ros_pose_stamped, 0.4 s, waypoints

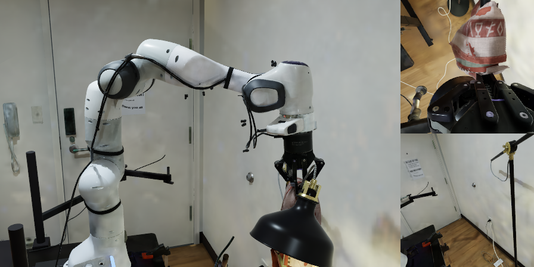R 510 -332 417, 9 -9 -99, 90 -41 11, 16. Camera -24 -1216 850, 26 93 -26, 96 -27 0
pose: {position: {x: 0.5102, y: -0.3321, z: 0.4174}, orientation: {x: 0.841, y: 0.538, z: 0.012, w: 0.060}}
gripper: {position: 0.0161}

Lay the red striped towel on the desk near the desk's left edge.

pose: {position: {x: 0.5025, y: -0.3294, z: 0.4209}, orientation: {x: 0.852, y: 0.520, z: 0.008, w: 0.057}}
gripper: {position: 0.0002}
